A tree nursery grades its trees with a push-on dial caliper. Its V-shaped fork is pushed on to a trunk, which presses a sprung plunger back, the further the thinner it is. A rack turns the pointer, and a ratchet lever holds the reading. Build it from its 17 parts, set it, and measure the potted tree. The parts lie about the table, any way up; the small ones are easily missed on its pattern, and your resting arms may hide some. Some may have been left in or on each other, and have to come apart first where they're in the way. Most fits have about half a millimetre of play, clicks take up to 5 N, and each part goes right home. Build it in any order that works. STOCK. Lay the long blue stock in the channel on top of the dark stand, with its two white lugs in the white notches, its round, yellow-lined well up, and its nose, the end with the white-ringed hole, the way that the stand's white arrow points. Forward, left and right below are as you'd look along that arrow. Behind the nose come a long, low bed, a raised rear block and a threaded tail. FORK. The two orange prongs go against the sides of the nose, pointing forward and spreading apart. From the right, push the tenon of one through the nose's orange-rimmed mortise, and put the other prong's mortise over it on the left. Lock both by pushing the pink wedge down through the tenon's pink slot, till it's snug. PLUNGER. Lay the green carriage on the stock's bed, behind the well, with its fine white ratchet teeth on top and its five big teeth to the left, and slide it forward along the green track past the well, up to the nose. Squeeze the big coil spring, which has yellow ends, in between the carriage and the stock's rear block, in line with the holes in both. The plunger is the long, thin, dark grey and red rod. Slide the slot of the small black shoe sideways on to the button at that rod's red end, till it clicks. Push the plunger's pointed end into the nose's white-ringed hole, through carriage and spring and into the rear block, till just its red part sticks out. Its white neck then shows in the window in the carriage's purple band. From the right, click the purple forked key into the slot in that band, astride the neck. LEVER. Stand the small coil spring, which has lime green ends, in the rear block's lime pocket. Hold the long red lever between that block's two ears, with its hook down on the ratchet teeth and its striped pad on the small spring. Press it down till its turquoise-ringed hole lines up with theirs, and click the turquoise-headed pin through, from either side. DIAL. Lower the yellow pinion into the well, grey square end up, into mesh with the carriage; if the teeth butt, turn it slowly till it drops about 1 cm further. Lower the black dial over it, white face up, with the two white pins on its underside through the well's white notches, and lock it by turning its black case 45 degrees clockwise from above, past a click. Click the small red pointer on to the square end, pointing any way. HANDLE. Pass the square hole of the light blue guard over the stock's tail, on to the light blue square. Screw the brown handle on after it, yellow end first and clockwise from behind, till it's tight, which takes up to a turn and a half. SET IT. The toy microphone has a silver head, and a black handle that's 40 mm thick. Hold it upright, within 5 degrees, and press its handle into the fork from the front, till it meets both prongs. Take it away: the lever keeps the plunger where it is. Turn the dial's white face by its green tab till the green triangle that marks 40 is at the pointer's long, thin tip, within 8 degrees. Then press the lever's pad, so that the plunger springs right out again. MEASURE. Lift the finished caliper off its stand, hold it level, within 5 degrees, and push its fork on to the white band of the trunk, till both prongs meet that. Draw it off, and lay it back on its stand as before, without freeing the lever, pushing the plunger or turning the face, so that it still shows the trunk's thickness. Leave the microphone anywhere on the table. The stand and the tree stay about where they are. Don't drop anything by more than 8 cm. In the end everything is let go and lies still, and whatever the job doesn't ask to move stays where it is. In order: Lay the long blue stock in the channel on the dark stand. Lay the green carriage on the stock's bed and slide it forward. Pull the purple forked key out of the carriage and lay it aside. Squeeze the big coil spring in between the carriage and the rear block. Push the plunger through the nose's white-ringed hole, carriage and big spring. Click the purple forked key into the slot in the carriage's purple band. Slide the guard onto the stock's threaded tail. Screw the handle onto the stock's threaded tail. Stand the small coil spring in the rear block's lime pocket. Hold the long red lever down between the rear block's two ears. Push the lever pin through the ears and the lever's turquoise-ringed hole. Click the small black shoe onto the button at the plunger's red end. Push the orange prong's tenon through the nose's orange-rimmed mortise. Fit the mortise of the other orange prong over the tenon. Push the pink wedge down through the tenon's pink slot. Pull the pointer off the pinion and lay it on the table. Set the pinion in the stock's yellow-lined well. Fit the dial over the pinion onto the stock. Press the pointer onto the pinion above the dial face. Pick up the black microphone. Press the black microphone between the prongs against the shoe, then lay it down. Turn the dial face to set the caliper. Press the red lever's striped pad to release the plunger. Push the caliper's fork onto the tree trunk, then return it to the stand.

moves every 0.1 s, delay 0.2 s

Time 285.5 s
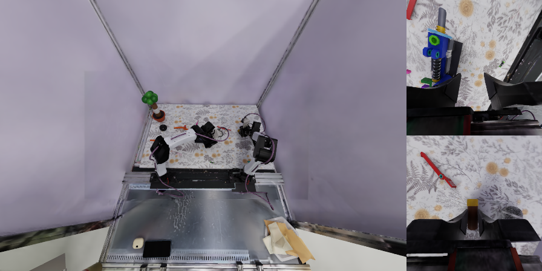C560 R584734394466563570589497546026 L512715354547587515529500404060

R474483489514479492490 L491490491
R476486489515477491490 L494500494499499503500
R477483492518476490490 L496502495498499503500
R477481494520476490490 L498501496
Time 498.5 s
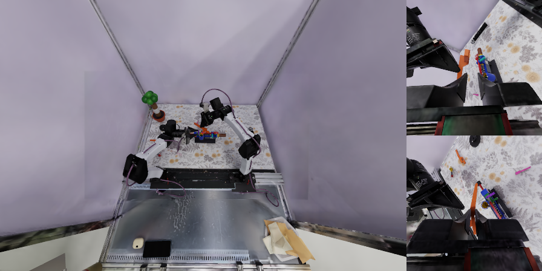C560 R494684374425564513552547571013 L489688362598517505491574433027

R498502507509494499490 L489508502474490494500
R495503511514490499490 L489508503474490494500
R488513520517488498490 L490508502476490495500
R480520530518487498490 L490508503477490495500
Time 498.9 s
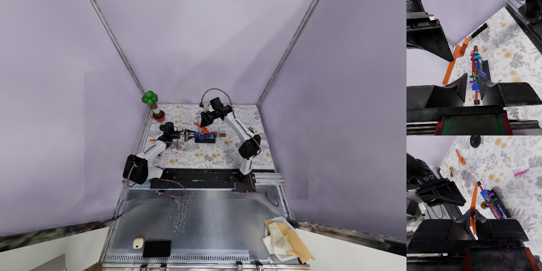C560 R494683375424564513550544574013 L486693361598514511501556417027

R478524533515489498490 L492506503481492496500
R476533538514490497490 L492506503482492496500
R477538539513491497490 L493506504483492497500
R476535540513491497490 L493508504482492497500
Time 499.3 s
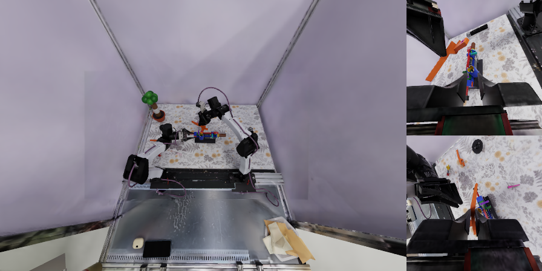C560 R490685380423563513540532586013 L483696361598513515509538408027

R475535541515491497490 L492509504481491497500
R474536541515491497490 L491511505481490497500
R477536538515491497490 L492512505481490497500
R477537539515492497490 L491512506480490497500
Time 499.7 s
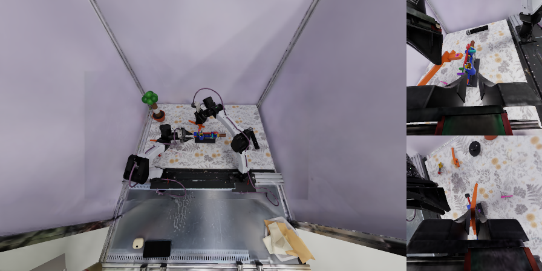C560 R483693389423563512532522592013 L480698361597513518515523404027

R477539540515492498490 L491513507479490497500
R481534535513494498490 L492511507482491498500
R483537531512495498490 L491514506480490497500
R485540527511496498490 L490515505478489497500
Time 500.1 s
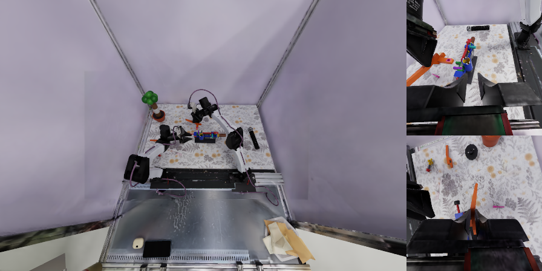C560 R476701398422561512522510597013 L478702362596514523522506403027

R489540521510497498490 L488518505475488496500
R492541516509498498490 L488519506473488496500
R498541502505499497490 L488518506473488496500
R502538491501500496490 L488518506473488496500
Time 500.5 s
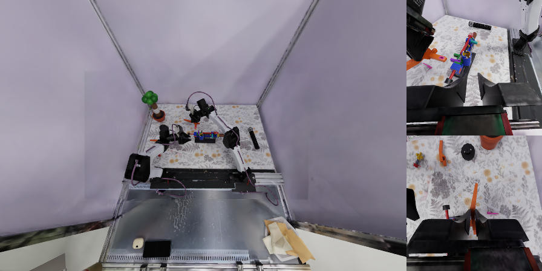C560 R472708403421560512516501599013 L475706362595516527529486405027

R502520493502501497490 L488518505473488496500
R499496501505502500490 L487520504472488496500
R498486506507502502490 L487521503471488497500
R500491506505502501490 L487521502471488497500
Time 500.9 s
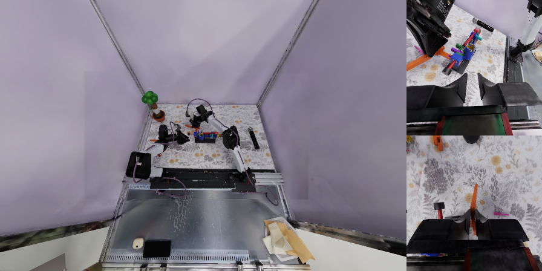C560 R473722399424565508514504599013 L471710363593519532537464414027

R501496506504502500490 L488521502471488497500
R502499505503502499490 L488521502471488496500
R502500504502502499490 L488522502471488496500
R502499503 L487521502471488496500
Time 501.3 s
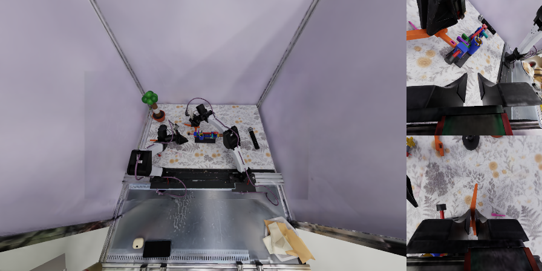C560 R472719400423563511514501599013 L467715363590524536543444429027

R501499501 L488520501472489497500
L489518501474490497500
L492515502478491498500
L493511504483492499500
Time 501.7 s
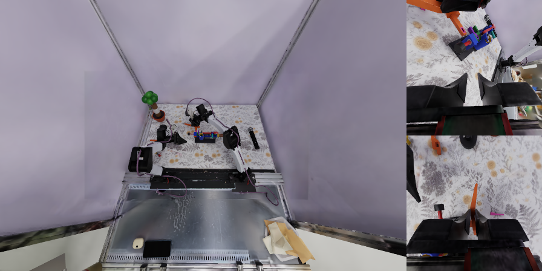C560 R472719401424563513516499599013 L463721363588529537546427450027

L493508506486493499500
L493506508488493499500
L492506509489493499500
L493505510490494500500
